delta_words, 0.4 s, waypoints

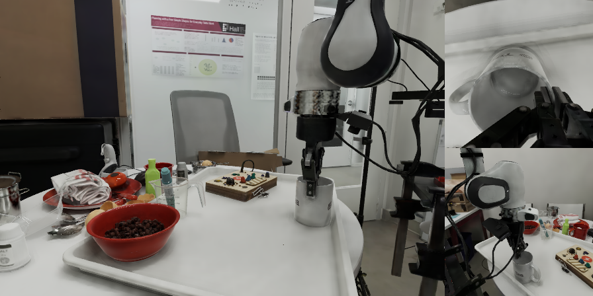R 193 190 547, 1 100 0, -48 0 -88, 5. Camera 276, 0 17 99, 100 0 0

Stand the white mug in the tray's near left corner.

R left 33 up 31 near 49 tipaway 0 close 4
